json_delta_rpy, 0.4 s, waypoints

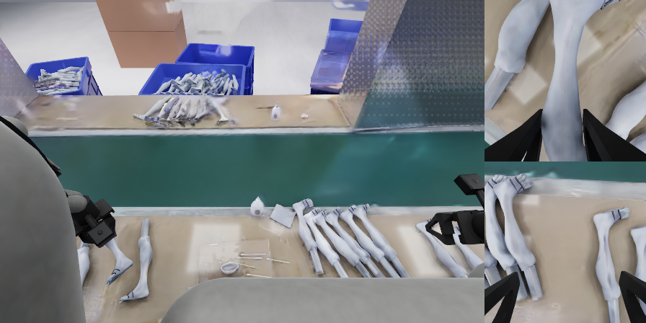R 351 -433 162, 47 2 -88, 7 -100 1, 88. L 361 425 84, -13 -16 -98, -76 65 -1, 34. Base. Camera 64 61 686, 69 0 -72, 0 -100 0

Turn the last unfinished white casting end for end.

{"right": {"position": {"x": 0.1, "y": 0.1, "z": 0.2}, "grip": 0.99}, "left": {"position": {"x": -1.7, "y": -11.8, "z": -6.0}, "rotation": {"roll": -0.8, "pitch": 1.4, "yaw": -30.5}, "grip": 0.00}}
